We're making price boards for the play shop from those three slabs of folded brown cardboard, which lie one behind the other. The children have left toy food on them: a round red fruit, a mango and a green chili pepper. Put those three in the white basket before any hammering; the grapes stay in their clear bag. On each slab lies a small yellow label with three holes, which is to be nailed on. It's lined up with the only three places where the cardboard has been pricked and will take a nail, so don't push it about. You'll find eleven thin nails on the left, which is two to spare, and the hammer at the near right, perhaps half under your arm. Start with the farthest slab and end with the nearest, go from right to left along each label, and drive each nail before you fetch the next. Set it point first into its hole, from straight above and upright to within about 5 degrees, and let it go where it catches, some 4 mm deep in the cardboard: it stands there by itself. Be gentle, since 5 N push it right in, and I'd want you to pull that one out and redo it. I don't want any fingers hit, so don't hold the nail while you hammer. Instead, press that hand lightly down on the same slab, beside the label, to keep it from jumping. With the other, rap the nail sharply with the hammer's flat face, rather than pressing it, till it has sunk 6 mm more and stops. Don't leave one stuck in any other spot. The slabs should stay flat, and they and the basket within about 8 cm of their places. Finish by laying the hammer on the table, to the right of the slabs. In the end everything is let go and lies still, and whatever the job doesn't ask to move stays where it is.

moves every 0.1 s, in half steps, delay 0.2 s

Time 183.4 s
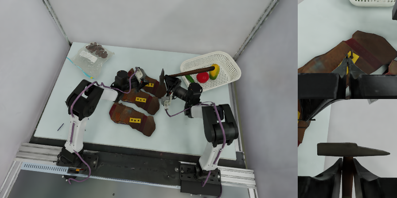C562 R527697385419507558495400506020 L506722397587522545544506411001

L502500500
L500500498
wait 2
L500502498
L500504498
L498504498
L498508496
L498510496498500502500
L498512496
L498514496
L498516496
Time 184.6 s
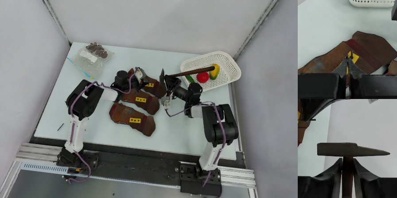C562 R527697385419507558495400506020 L506721397587521545544507411001

L498518496496500502499
L498520496
L498522496
L498524496494500503499
L500526496494500503500
L500528496494500503499
L500528496494500503500
L500528496494500503499
L498526498494500505500
L498526498494500505499
L498528498494500505500
L498526498494500505500
L498526498
L498522498
L500514498
L500508498
L500508498
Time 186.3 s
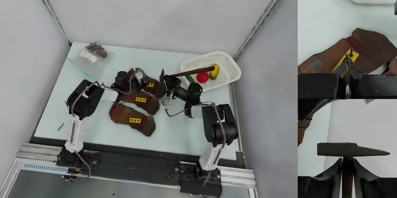C562 R527697385419507558495400506020 L506724397587523545545506411001

L500506498
L500506498
L500500500500500500499
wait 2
L500496500
L500496500
